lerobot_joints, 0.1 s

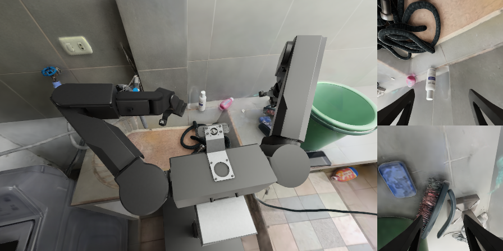R joints 57 156 26 -79 -73 24 -15, 549 -522 108, 18 -16 -97, 94 -26 22, 55. L joints 105 -36 -98 129 -69 -56 52, 491 79 218, 34 -25 -91, 57 82 0, 74. Torso joints 12. Base. Camera -13 107 781, 58 -10 -81, -18 -98 0
{"right_j1.pos": 56.9, "right_j2.pos": 155.5, "right_j3.pos": 25.9, "right_j4.pos": -79.2, "right_j5.pos": -72.5, "right_j6.pos": 24.0, "right_j7.pos": -14.6, "right_grip.pos": 55, "left_j1.pos": 105.3, "left_j2.pos": -35.7, "left_j3.pos": -97.8, "left_j4.pos": 129.3, "left_j5.pos": -68.7, "left_j6.pos": -56.3, "left_j7.pos": 52.1, "left_grip.pos": 74, "t1.pos": 12.2, "forward.pos": 0.0, "left.pos": 0.0, "turn_left.pos": 0.0}

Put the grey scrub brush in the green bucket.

{"right_j1.pos": 56.5, "right_j2.pos": 155.5, "right_j3.pos": 27.4, "right_j4.pos": -80.1, "right_j5.pos": -83.9, "right_j6.pos": 24.3, "right_j7.pos": -6.0, "right_grip.pos": 93, "left_j1.pos": 105.3, "left_j2.pos": -35.7, "left_j3.pos": -97.8, "left_j4.pos": 129.3, "left_j5.pos": -68.7, "left_j6.pos": -56.3, "left_j7.pos": 52.1, "left_grip.pos": 74, "t1.pos": 12.2, "forward.pos": 0.0, "left.pos": 0.0, "turn_left.pos": 0.0}
